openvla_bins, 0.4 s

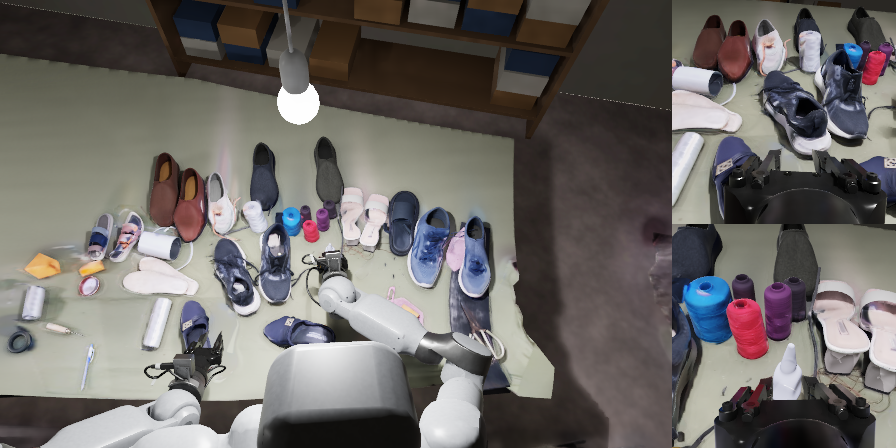R -19 91 1499, -8 -31 95, 99 -13 4, 31. L -326 293 1259, 4 -36 93, 100 1 -3, 33. Camera 1446, -2 -45 -89

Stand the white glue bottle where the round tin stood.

123 126 129 128 126 127 0 128 128 128 128 128 128 98
